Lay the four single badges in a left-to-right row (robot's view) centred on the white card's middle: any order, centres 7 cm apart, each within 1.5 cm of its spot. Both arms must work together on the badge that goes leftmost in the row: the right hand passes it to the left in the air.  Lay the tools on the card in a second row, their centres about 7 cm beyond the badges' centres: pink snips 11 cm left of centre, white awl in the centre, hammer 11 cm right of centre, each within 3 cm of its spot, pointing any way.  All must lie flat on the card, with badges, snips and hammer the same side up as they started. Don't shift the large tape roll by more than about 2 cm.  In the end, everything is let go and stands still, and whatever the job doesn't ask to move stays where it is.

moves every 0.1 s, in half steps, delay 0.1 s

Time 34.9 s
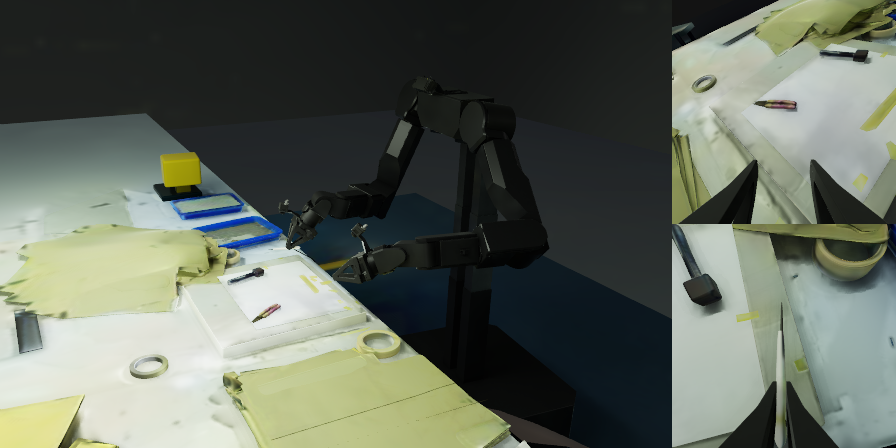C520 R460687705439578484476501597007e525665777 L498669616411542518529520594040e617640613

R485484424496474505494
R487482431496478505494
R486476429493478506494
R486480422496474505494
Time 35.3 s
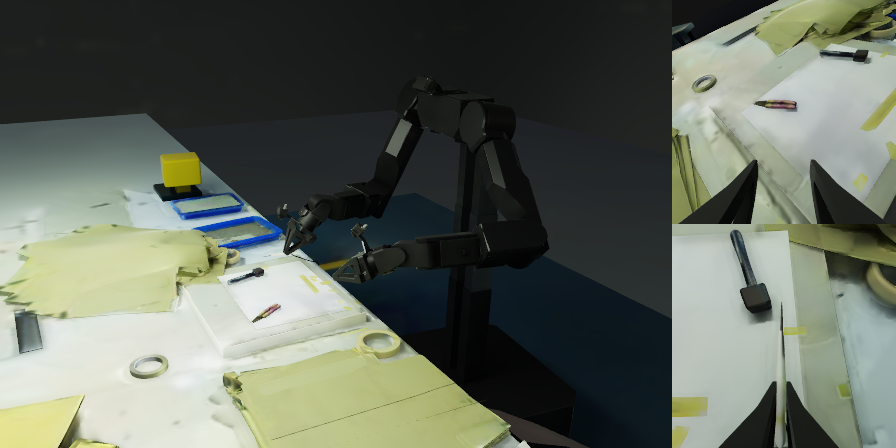C520 R459687694442576472459501591007e522663773 L498669616411542518529520594040e617640613

R486480433499480504494
R484476428496478505494
R487480420493472506494
R486482435496478505494
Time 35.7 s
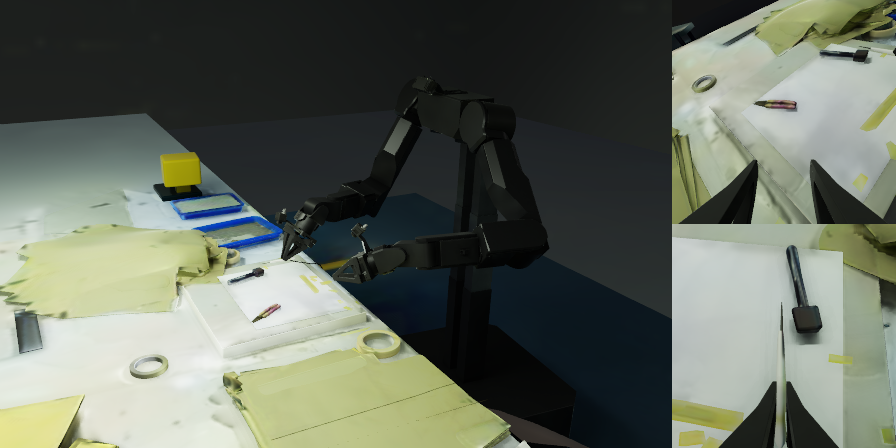C520 R459686681446575461443502582007e517660768 L498669616411542518529520594040e617640613

R478482434497480503494
R468482424496476505494
R466480432498480506494
R460480436499482504494
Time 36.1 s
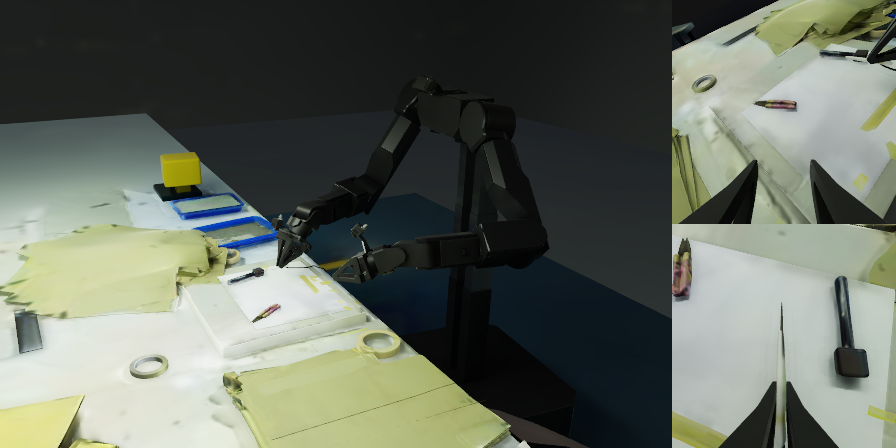C520 R456686669452573451429501571007e512655762 L498669616411542518529520594040e617640613

R454486434497480503494
R447486436499480504494
R454484445500484504494e454426447
R459488455501488503494
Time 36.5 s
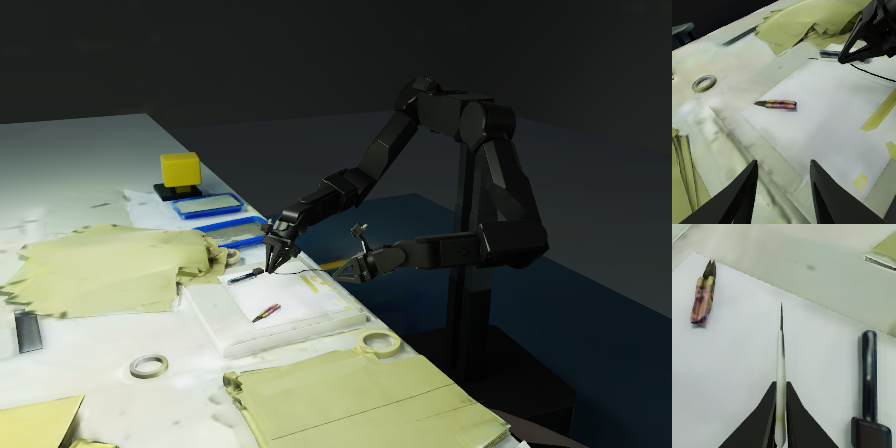C520 R449686657459571443419501559007e505645754 L498669616411542518529520594040e617640613

R471506468501492503494
R480516478
R491518484
R495510485
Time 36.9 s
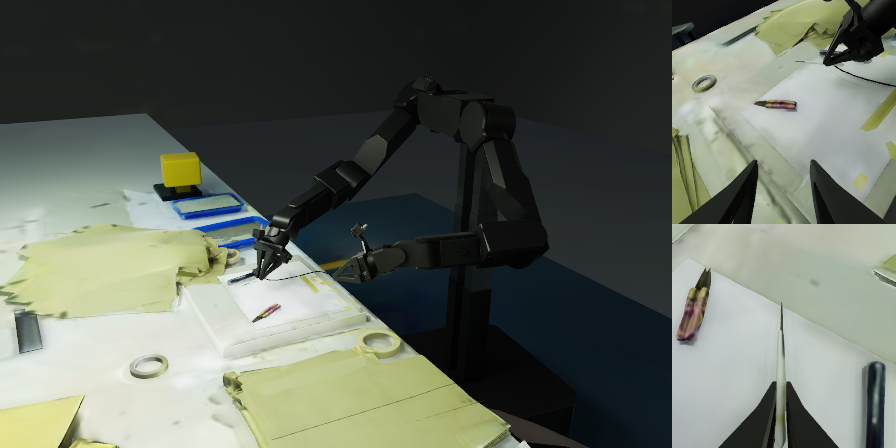C520 R445690653461571441416500555007e501637747 L498669616411542518529520594040e617640613

R493500485
R491490479
R492484480
R494486481
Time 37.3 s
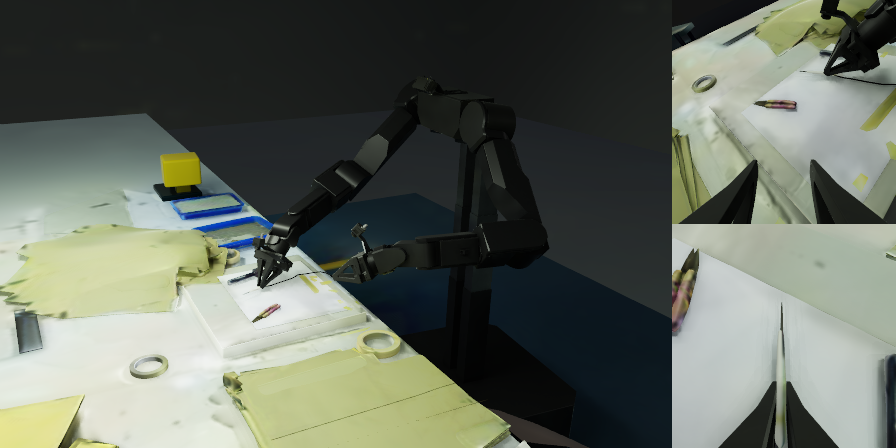C520 R445695653462572442417500555007e501636744 L498669616411542518529520594040e617640613

R494488483
R495490485
R496492488
R496492488e493478485
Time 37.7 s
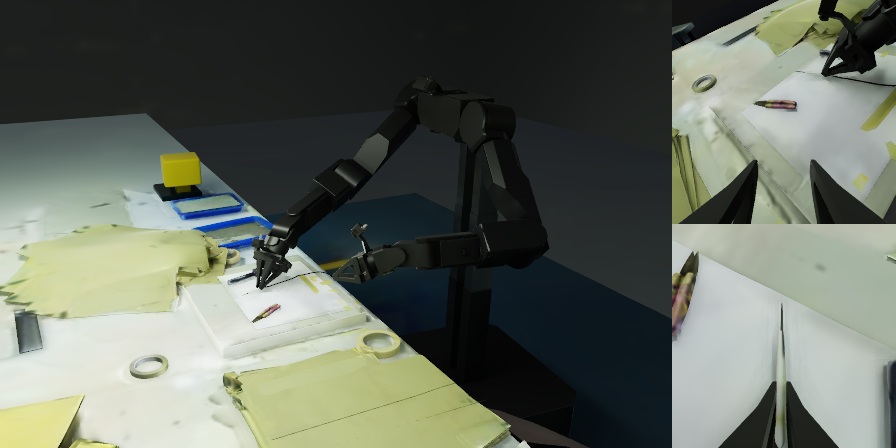C520 R444695652461571441417500555007e501634742 L498669616411542518529520594040e617640613

R497492490
R496492492
R496490494
R496490494
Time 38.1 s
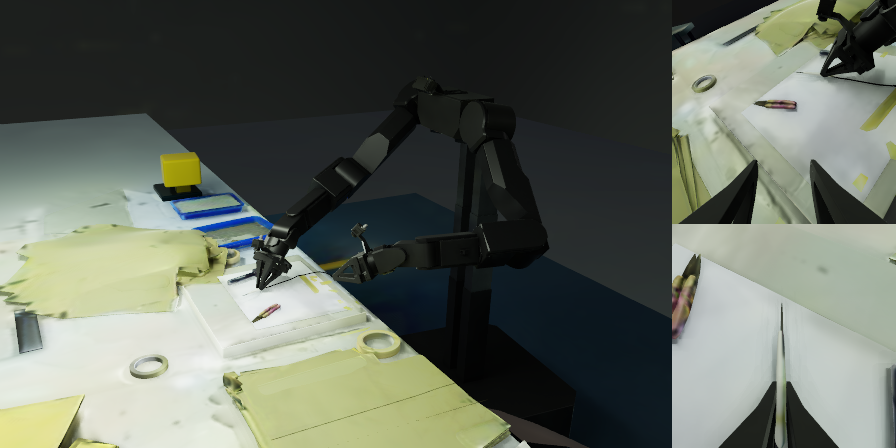C520 R444695651462571441416501555007e500633741 L498669616411542518529520594040e617640613

R496490492
R496490492
R496490494
R498494495
R500494496
R500496496
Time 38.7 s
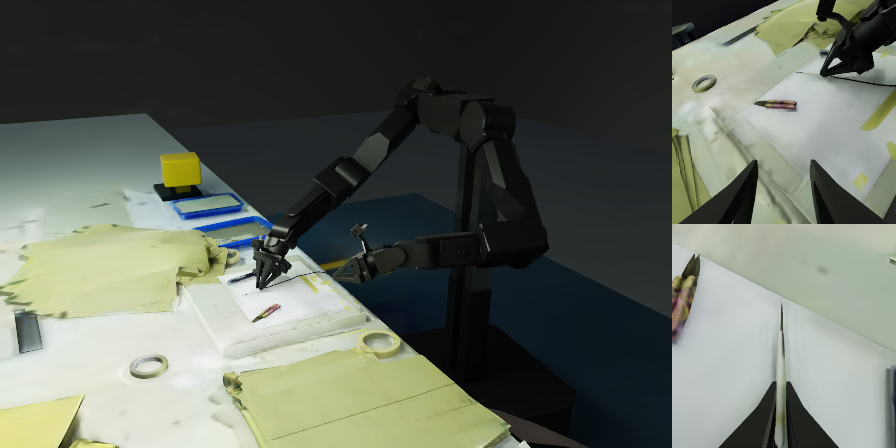C520 R444695651461571441417501555007e500632741 L498669616411542518529520594040e617640613

R500494496
R499496497
R499496497
R499496497
R499496497
R501496498
R501496498
R499496497
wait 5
R500498500500500500525
R500498500500500500525
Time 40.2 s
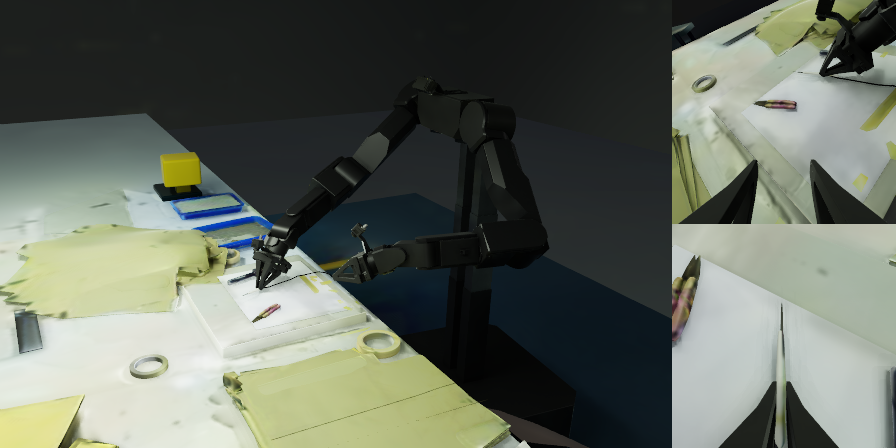C520 R444695651461571441417500555009e500632741 L498669616411542518529520594040e617640613

R500500500500500500519
hold
hold
hold
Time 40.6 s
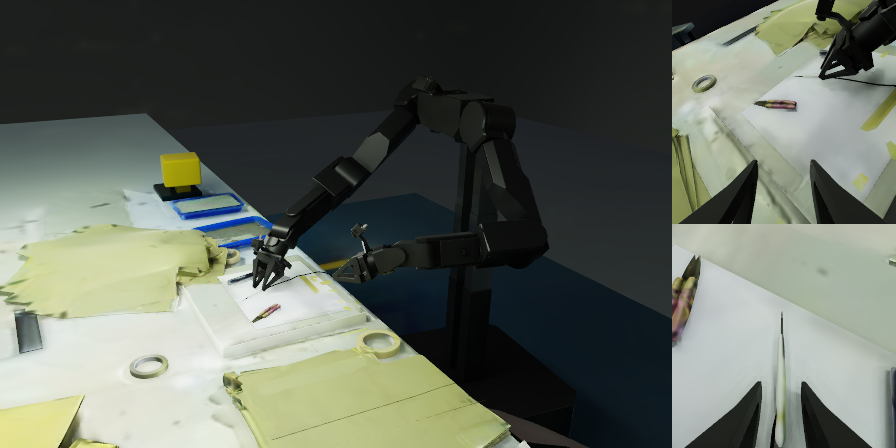C520 R444695651461571441417500555030e500633742 L498669616411542518529520594040e617640613

hold
R510478514
R518458526
R513444545495504502500
R508454565499510497500
R498466570496516494500
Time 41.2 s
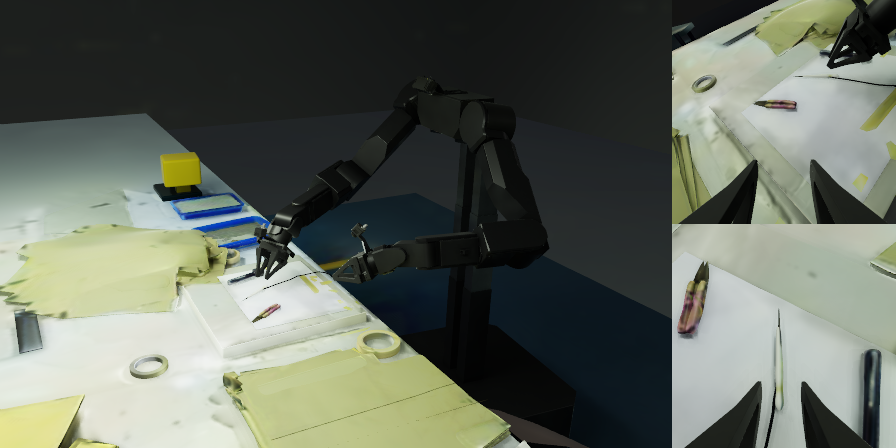C520 R446687656460573445418499558030e500638751 L498669616411542518529520594040e617640613

R482474570496522494500
R482488566498522493500
R478498571498524493500
R475504578501526492500
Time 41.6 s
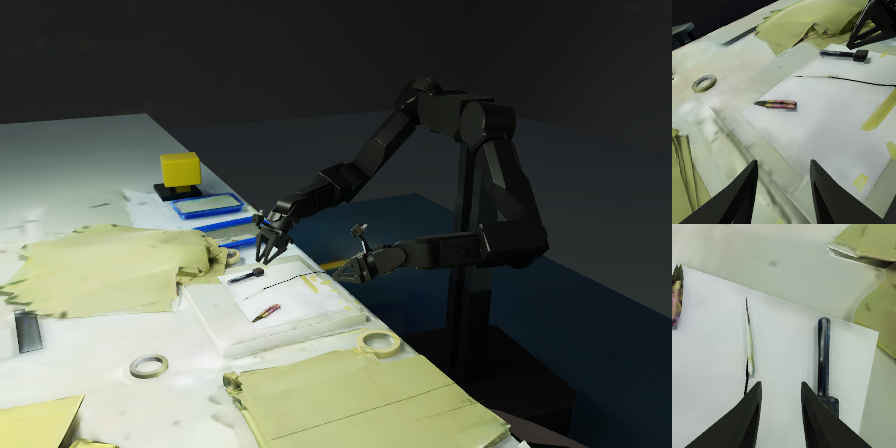C520 R444682668456575450427503569030e500643761 L498669616411542518529520594040e617640613

R475506580502524490500
R472504581501526492500
R471502583502530490500
R477504575503526493500
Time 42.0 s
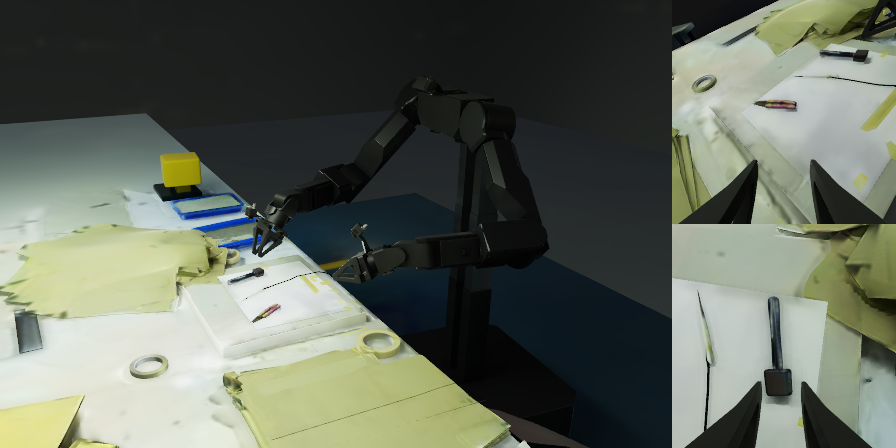C520 R439682682452578460441506581030e501645768 L498669616411542518529520594040e617640613

R474504576503526493500
R475506580502528490500
R474508576501526492500
R475508578503526491500
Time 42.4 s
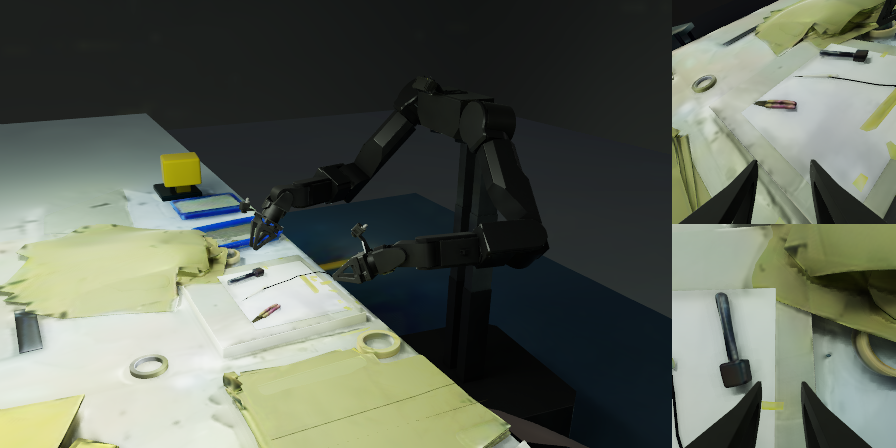C520 R435681694451582470457507590030e501646772 L498669616411542518529520594040e617640613

R476508583503528491500
R476504576503526493500
R475504580503526493505
R474504582503528491505
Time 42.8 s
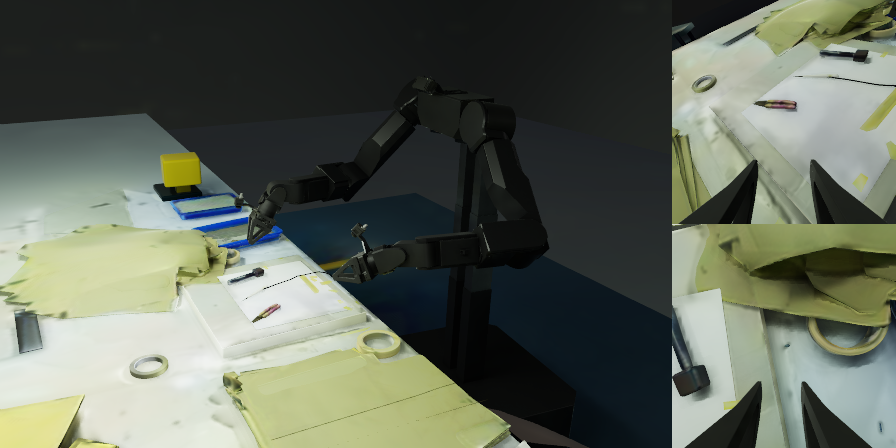C520 R431681707451585481474507596031e501646776 L498669616411542518529520594040e617640613

R473502578503528493500
R470504581503528493500
R469504584503530491500
R467502584505528491500
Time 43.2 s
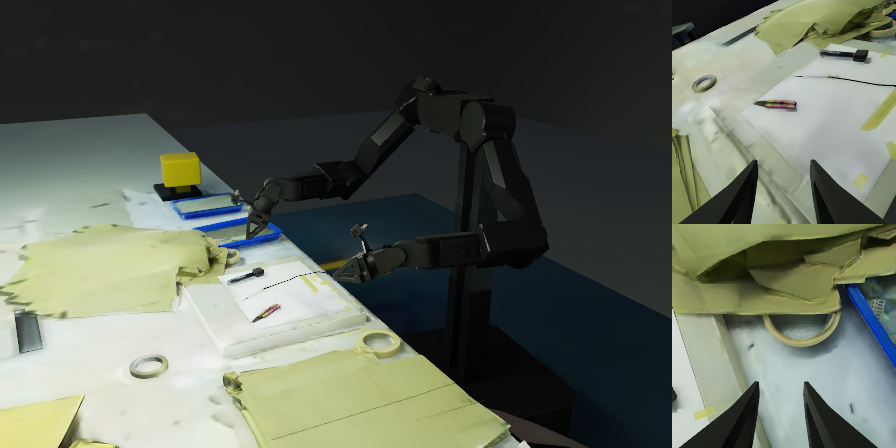C520 R428682718454588490492507599034e500645778 L498669616411542518529520594040e617640613

R466502586505528491500
R469504589503530491500
R470504587503528491500
R468504591505526491500
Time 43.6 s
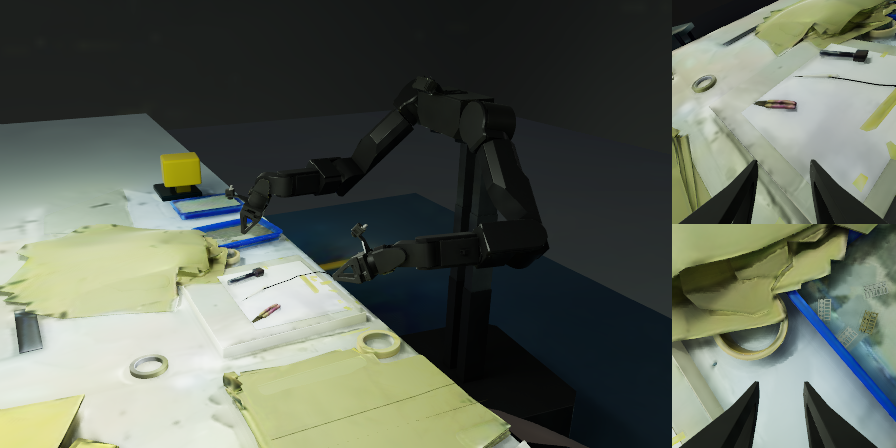C520 R423682731459591499510505599034e498642781 L498669616411542518529520594040e617640613

R468504593505526493500
R468506597505526493500
R480508571503518493500
R481514561502516494500
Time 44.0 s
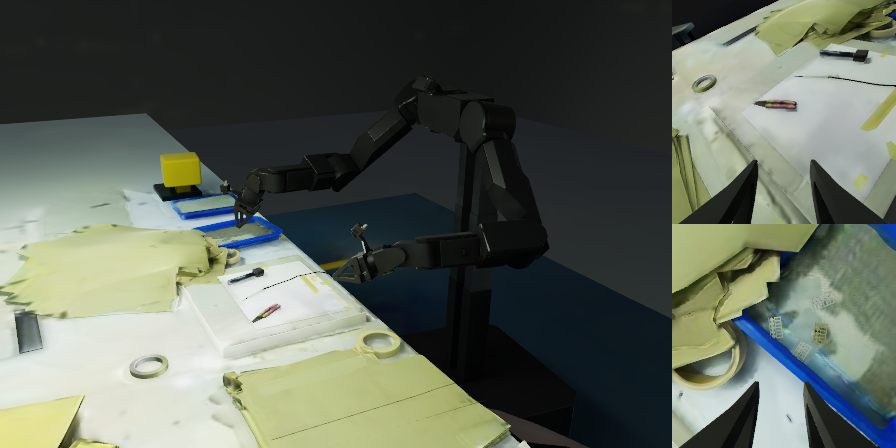C520 R418682745463593507524502597034e495639784 L498669616411542518529520594040e617640613

R481520557502516494500
R485522558501518492500
R490516543500512494500
R494522528499508497500
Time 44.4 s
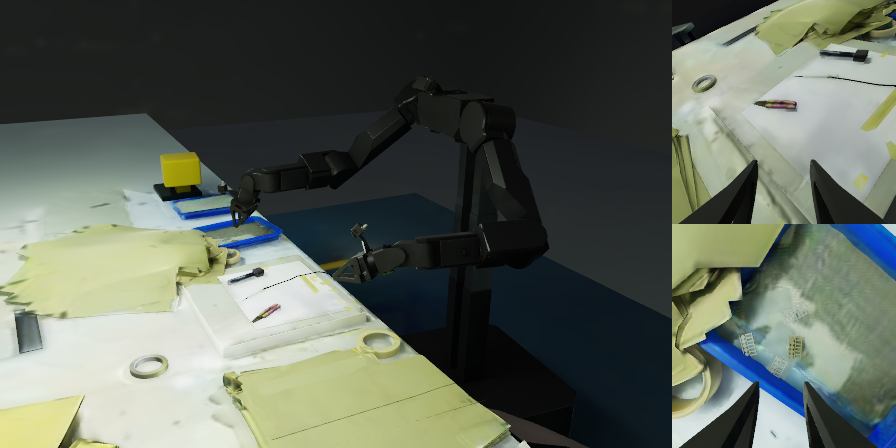C520 R415684752466593512531499595034e494637784 L498669616411542518529520594040e617640613

R494526521499506497500
R500530517498506495500
R500526511498504495500
R502524501
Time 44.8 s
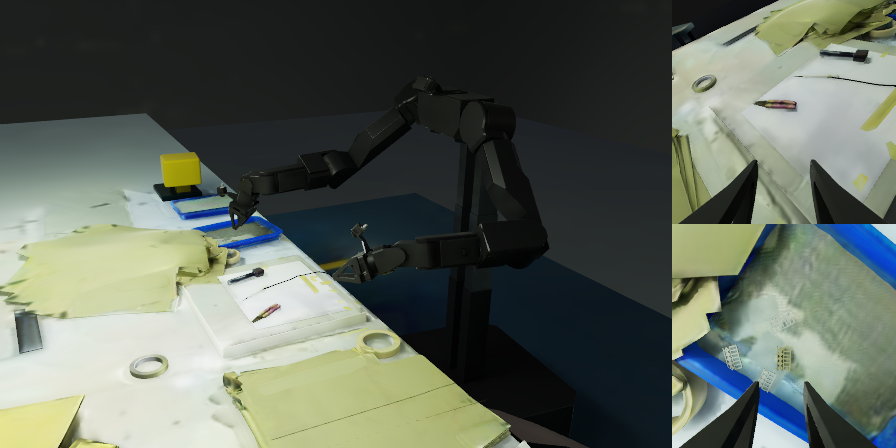C520 R413688756467593513534499594034e494637784 L498669616411542518529520594040e617640613

R503516497
R503516497
R501518498
R503522499
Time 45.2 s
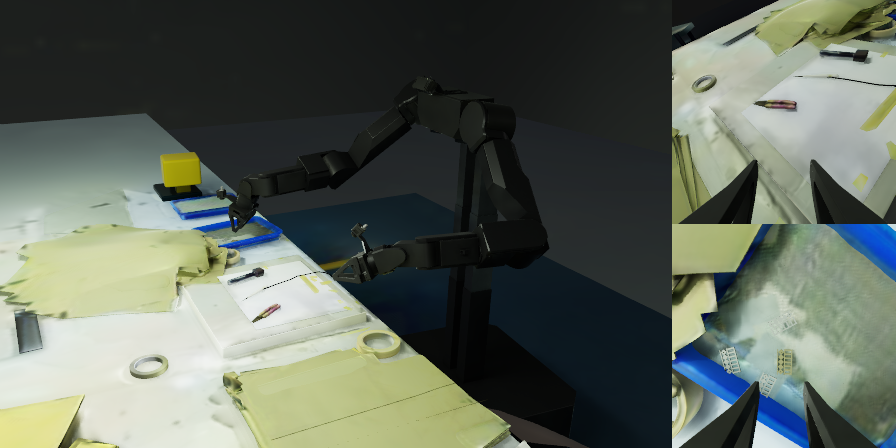C520 R413690755467593513533498594034e494637783 L498669616411542518529520594040e617640613

R504516500
R504510500
R502506501
R503506499
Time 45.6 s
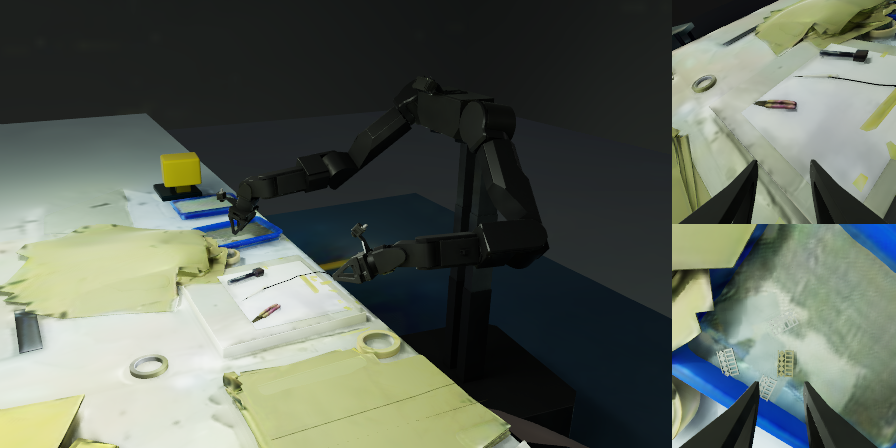C520 R413692755467594513534498594034e494638782 L498669616411542518529520594040e617640613

R503506499
R503506499
R502504501
hold
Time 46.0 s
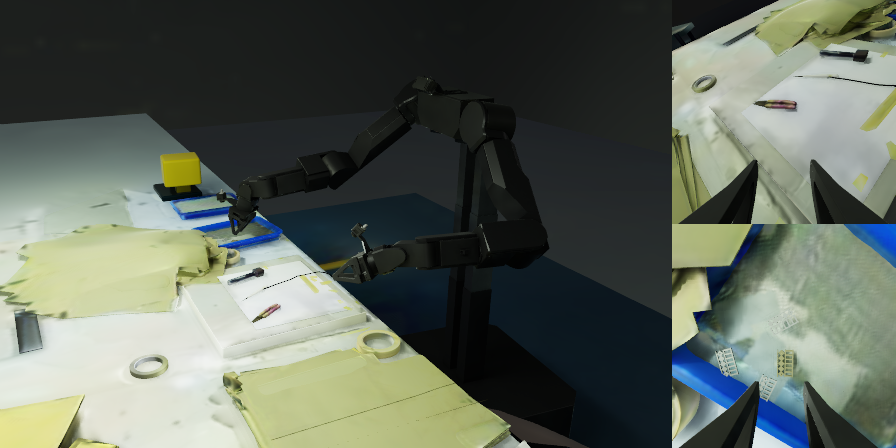C520 R413692755468594513534499594034e494637782 L498669616411542518529520594040e617640613

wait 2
R494514504
R488524508500502500500
R494520511
R499520508
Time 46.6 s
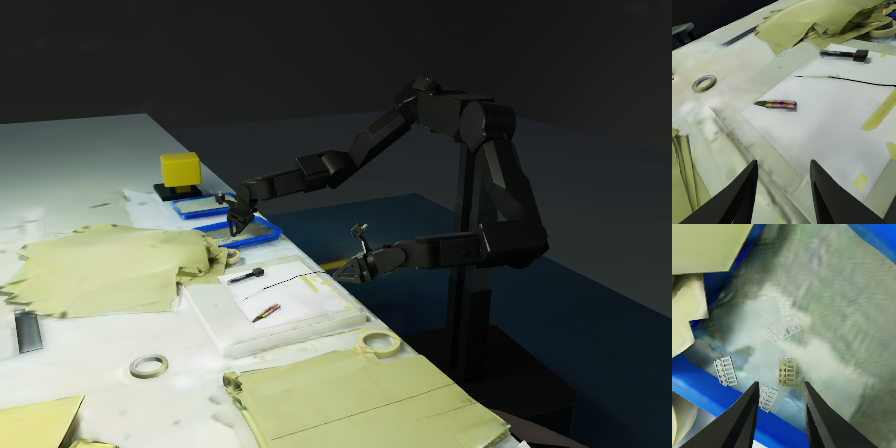C520 R412695756468594512535500594034e493637781 L498669616411542518529520594040e617640613

R498520506
R500514504
R501512503
R497512501
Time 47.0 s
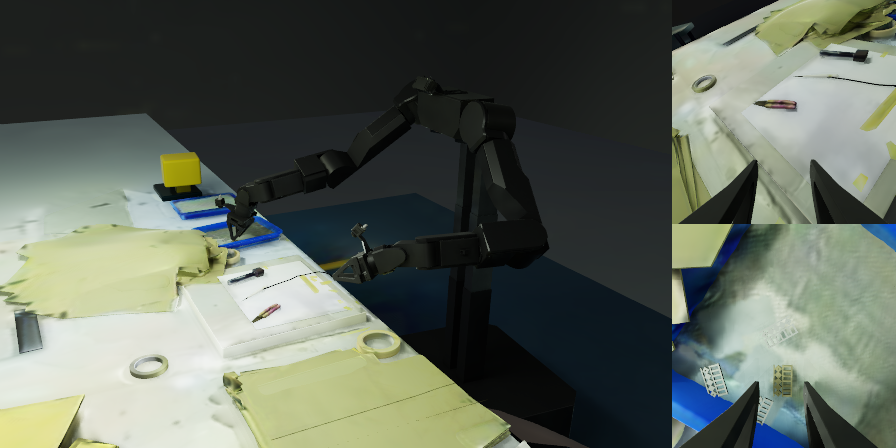C520 R411698757468594513535499594034e493636780 L498669616411542518529520594040e617640613

R499514502
R501514503
R503512503
R501510503
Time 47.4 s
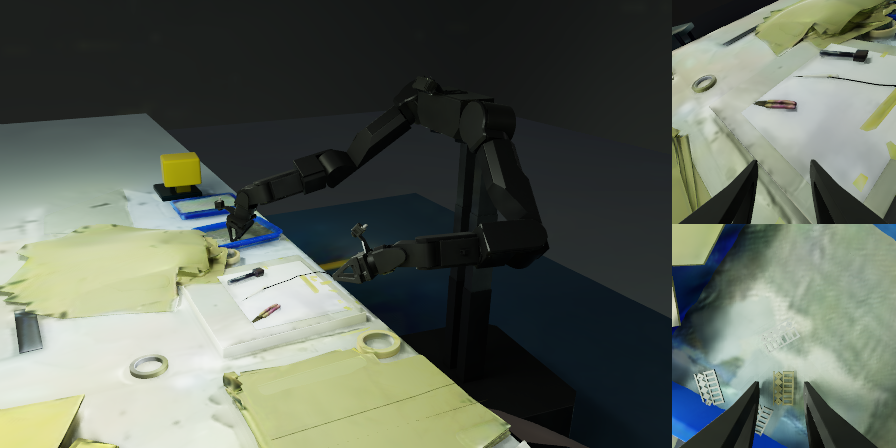C520 R411700757468594513535499594034e493636779 L498669616411542518529520594040e617640613

R500508500
R504510501
R506510502501502498475
R506510502501502498475
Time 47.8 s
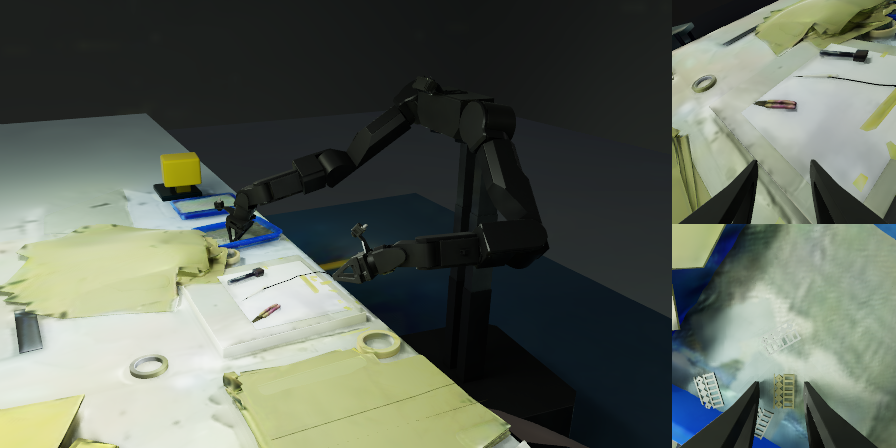C520 R410700756468594513535500594028e492635778 L498669616411542518529520594040e617640613

R507510505501502498488
R505510508
R506508507
R504506506
